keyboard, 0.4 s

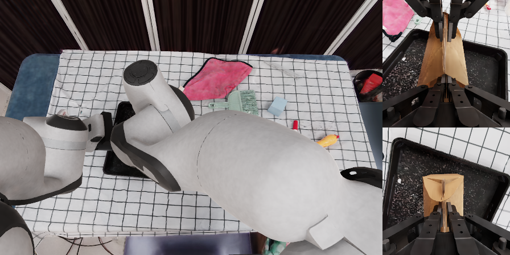R -97 725 281, 0 100 1, 20 1 -98, 6. L -170 765 263, 72 67 16, 22 -1 -97, 1. Camera 853, 1 93 38, 100 -1 0

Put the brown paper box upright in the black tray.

R> x6 L> x1
